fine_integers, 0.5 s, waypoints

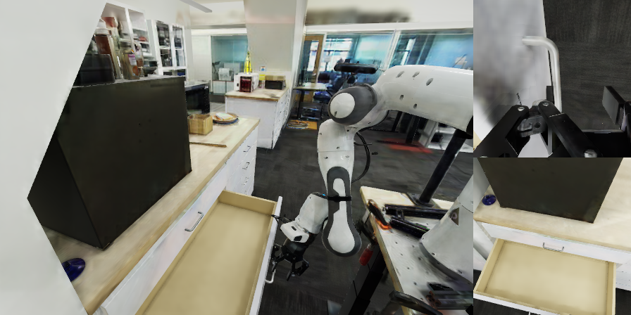R 388 -24 -254, 27 34 -90, -96 11 -25, 55. Camera 420 471 469, 27 -85 -45, -95 -32 3
38768,-2388,-25417,-18460,19680,906,5508

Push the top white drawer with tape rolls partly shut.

42301,-2557,-13837,-20774,21156,-2016,5497
